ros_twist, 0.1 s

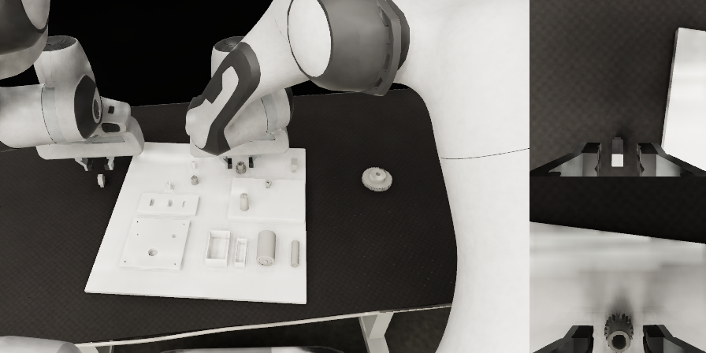R 580 0 30, 0 0 -100, 0 -100 0, 36. L 577 292 47, 1 0 -100, 0 -100 0, 26. Camera -122 3 726, 69 -5 -73, -7 -100 0

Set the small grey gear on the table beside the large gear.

right_twist: {linear: {x: 0.000, y: 0.000, z: 0.000}, angular: {x: 0.00, y: 0.00, z: 0.00}}
right_gripper: {position: 0.039}
left_twist: {linear: {x: 0.000, y: 0.000, z: 0.000}, angular: {x: 0.00, y: 0.00, z: 0.00}}
left_gripper: {position: 0.026}
